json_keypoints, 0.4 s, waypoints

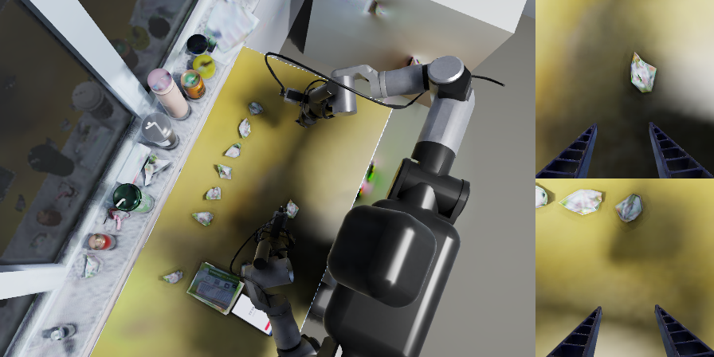R 348 -411 110, 43 7 -90, 16 -99 0, 57. L 256 -33 91, 10 -54 -84, -99 -15 -2, 56. Camera 253 53 1429, 7 -16 -98, -91 -41 0
{"right": {"points": [296.1, -419.0, 218.1, 342.1, -372.4, 110.3, 354.2, -448.9, 110.2]}, "left": {"points": [244.6, 31.4, 192.0, 218.4, -38.8, 90.7, 294.0, -27.0, 91.9]}}

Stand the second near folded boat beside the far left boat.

{"right": {"points": [293.0, -429.5, 219.0, 339.2, -383.4, 111.0, 350.9, -460.3, 111.2]}, "left": {"points": [236.5, 3.4, 182.8, 207.4, -62.4, 80.5, 277.6, -56.4, 80.9]}}
